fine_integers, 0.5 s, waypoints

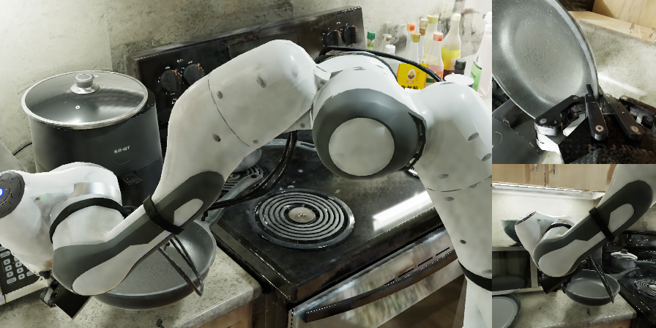R 606 285 67, 23 -43 -87, 0 90 -44, 10. Camera -144 716 791, 58 -65 -50, -75 -67 0
60580,28493,6711,-793,28397,-6646,1011

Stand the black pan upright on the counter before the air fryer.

63728,32015,1822,-456,28212,-6951,0
